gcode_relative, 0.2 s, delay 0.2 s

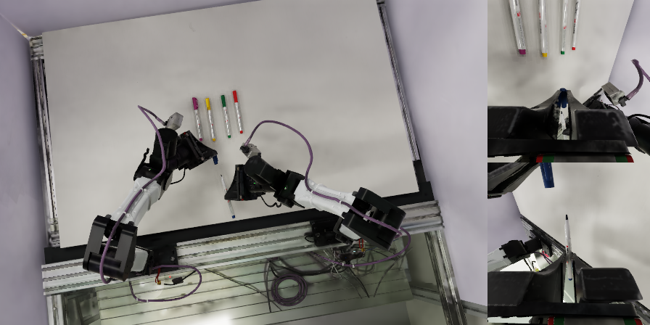R 156 21 65, 20 71 -67, 4 -69 -72, 9. L 287 58 75, 40 -66 -63, 8 -66 75, 13. Camera 15 5 1390, 17 -3 -99, -16 -99 0

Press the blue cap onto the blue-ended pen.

T1 G91 G1 X0.6 Y0.2 Z-0.1 A0.1 B0.1 C0.1 S0.0
T2 G91 G1 X0.0 Y0.0 Z0.0 A0.0 B0.0 C0.0 S0.0
